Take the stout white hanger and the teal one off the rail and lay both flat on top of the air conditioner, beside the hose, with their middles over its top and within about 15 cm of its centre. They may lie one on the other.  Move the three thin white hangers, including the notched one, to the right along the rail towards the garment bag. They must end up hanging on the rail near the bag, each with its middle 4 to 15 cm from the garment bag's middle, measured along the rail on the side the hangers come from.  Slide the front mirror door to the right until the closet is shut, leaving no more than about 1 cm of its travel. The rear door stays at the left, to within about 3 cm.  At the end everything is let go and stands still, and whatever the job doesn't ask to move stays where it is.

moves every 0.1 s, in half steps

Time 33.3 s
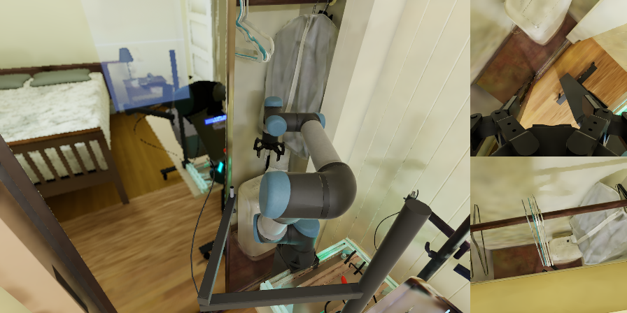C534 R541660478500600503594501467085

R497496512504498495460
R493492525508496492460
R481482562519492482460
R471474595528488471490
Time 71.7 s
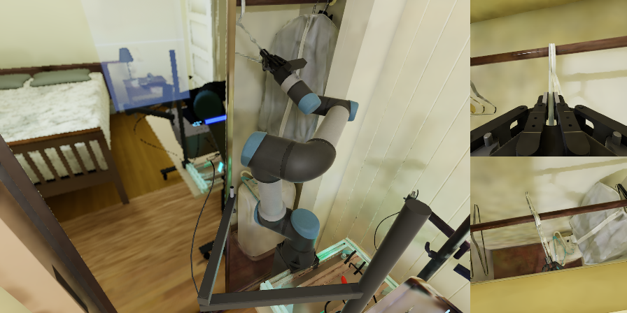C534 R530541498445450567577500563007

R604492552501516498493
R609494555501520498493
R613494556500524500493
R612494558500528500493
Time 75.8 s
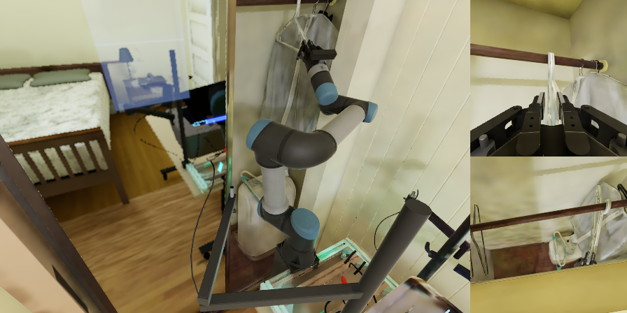C534 R578535518488451586599500514018

R506570407488508497524
R504620441470514493524
R504656476455518493524
R510654513443514497515
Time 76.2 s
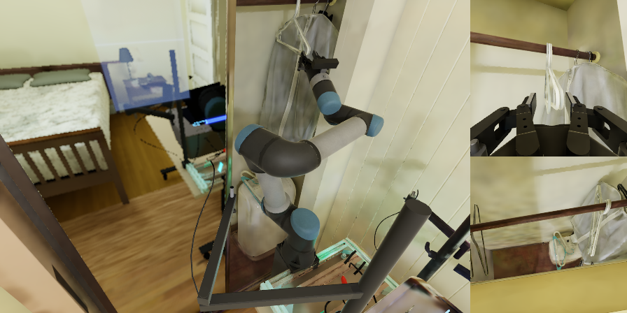C534 R578547510491460591600499509041

R515644540435508500500
R517618556433500503500
R518598563431492507500
R509578563433486512500
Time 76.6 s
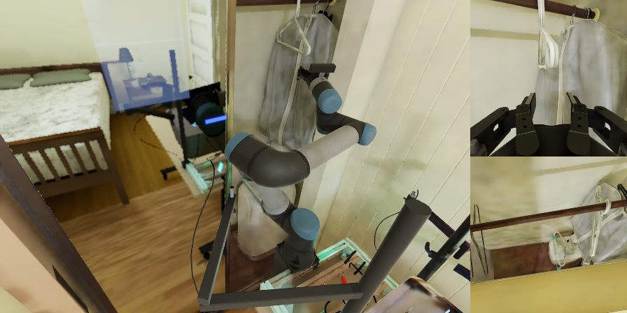C534 R581562515494486599600503507042

R504566561434482515500
R493552551438478521500
R483544543439476524500
R473538532441476531500
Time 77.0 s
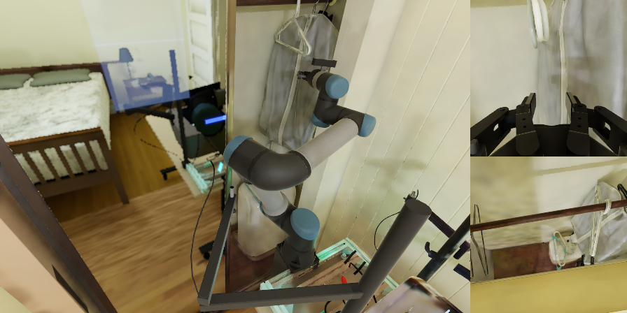C534 R581569522486512598598513513042

R466534522442476533500
R459530508441480540500
R453526497439482545500
R446524478436488551500
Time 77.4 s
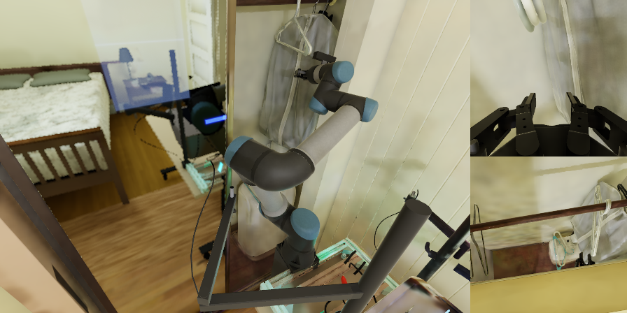C534 R577573524474532591593533515042

R441522465434492556500
R435518445428502564500
R429516427422508568500
R419514405412518575500
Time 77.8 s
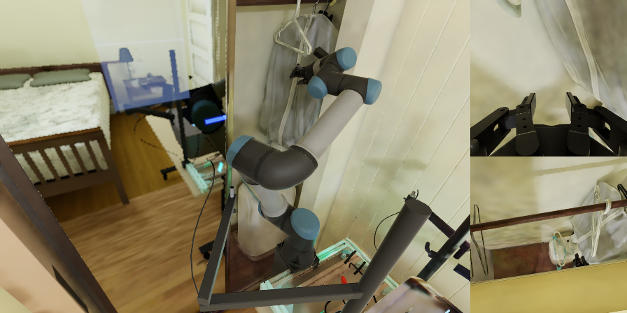C534 R570575518463549579581558502042

R410512388406526579500
R398510370397534579500
R386506356391538579500
R372502343383540571500
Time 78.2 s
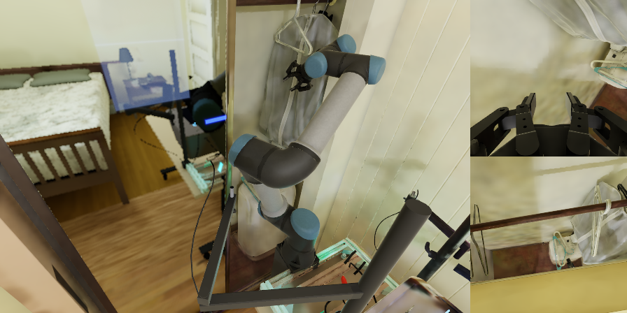C534 R558577504453564560556575465042

R362500332378538564500
R349494322371530550500
R340492312366520541500
R338488308368502523500
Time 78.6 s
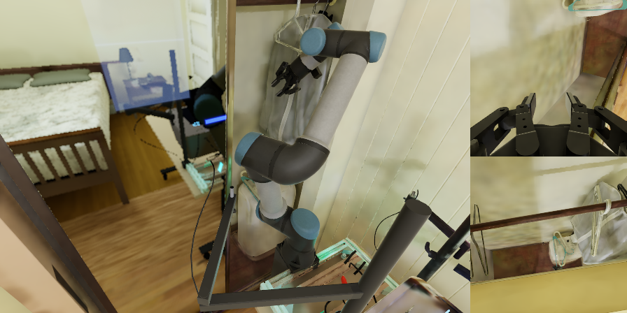C534 R540577484441575530532556423042

R338484308371486509500
R349484322390470497500
R360484336406462491500
R379488359432466490500
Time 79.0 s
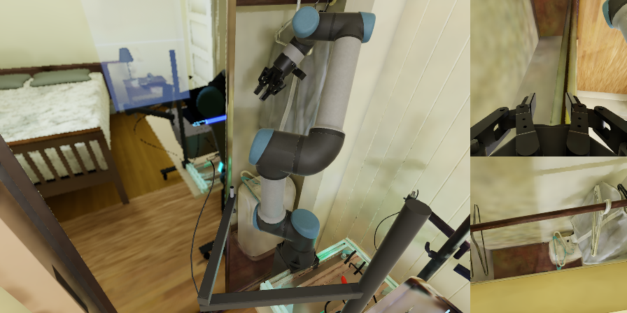C534 R521575462439578487539515409042

R392492378456474491500
R413496405474484495500
R429498427486490496500
R453500453494494499500
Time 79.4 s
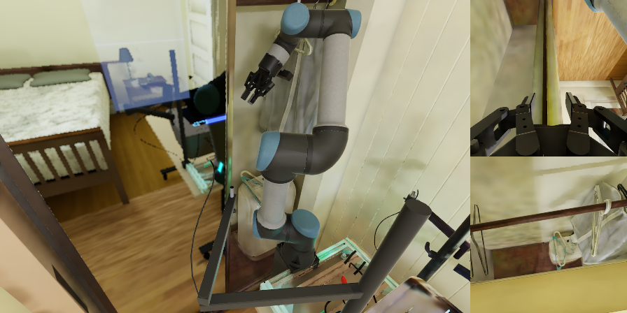C534 R510574450442576471546501411042

R471500472
R485500485
R492500492
R495500498
